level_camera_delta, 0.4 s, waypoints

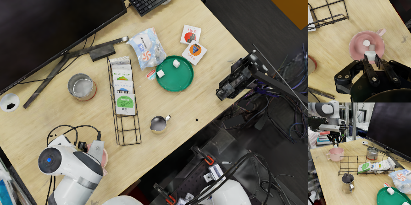R -271 1035 -17, 2 100 -1, -12 -1 -99, 25. Camera 1170, 1 98 21, 100 -1 0

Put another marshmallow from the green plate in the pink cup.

R485550507502500502499
